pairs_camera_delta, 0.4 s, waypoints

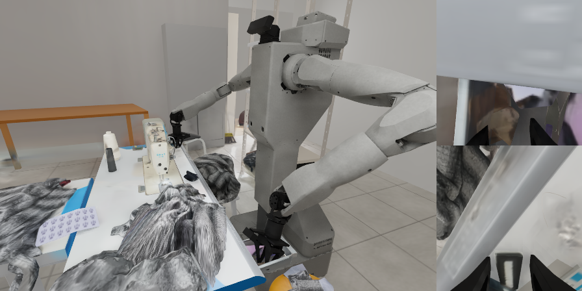R -283 4 1519, 0 94 35, -57 29 -77, 36. L 150 388 716, -30 95 -4, -43 -10 90, 35. Camera 537, 0 -94 -34

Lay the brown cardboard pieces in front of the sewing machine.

R: position x=+0 y=+2 z=+1 rotation rx=+0.2 ry=+0.1 rz=-0.1 grip=-36 | L: position x=+2 y=+1 z=+0 rotation rx=-0.1 ry=+0.2 rz=-0.6 grip=-35
